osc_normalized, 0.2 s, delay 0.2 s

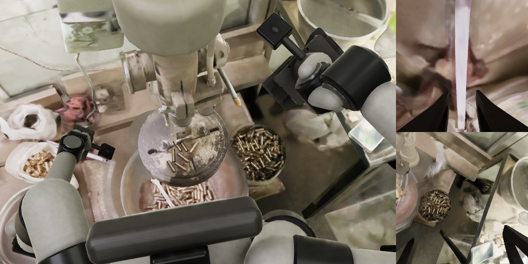R 286 -257 619, 60 -2 -80, 47 -80 37, 89. L 461 287 55, 17 27 -95, -90 43 -4, 28. Camera -78 -10 1203, 42 -8 -91, -19 -98 0

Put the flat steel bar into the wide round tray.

[0.000, 0.000, 0.000, 0.000, 0.000, 0.000, -0.97, 0.007, 0.004, -0.030, 0.000, 0.000, 0.000, 0.34]
